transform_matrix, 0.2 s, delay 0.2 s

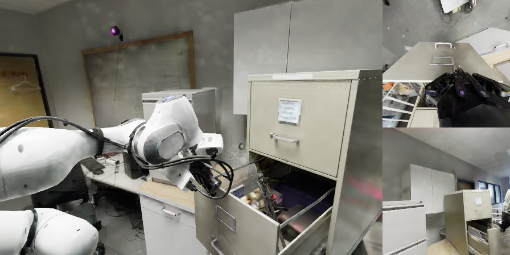R 338 -306 405, 36 -12 -93, 35 94 1, 10. Camera -150 -576 768, 80 55 -25, 56 -83 -4
matrix: -0.866 0.349 0.358 0.338 0.326 0.937 -0.124 -0.306 -0.378 0.009 -0.926 0.405; gripper: 0.010

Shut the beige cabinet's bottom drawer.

matrix: -0.821 0.373 0.432 0.430 0.333 0.928 -0.169 -0.339 -0.464 0.005 -0.886 0.408
